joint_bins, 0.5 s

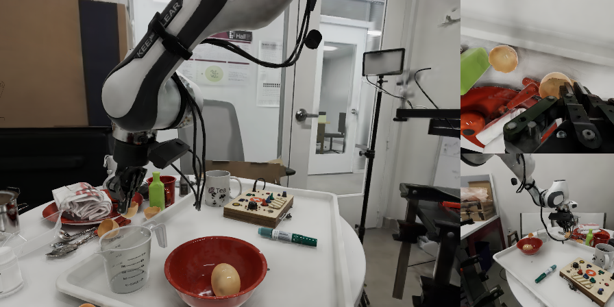R joints 19 67 -17 -72 25 151 -21, 784 77 77, 24 1 -97, -24 97 -5, 5. Camera 344 485 306, 39 -90 -18, -92 -40 2

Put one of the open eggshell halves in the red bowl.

145 92 124 75 129 136 129 0
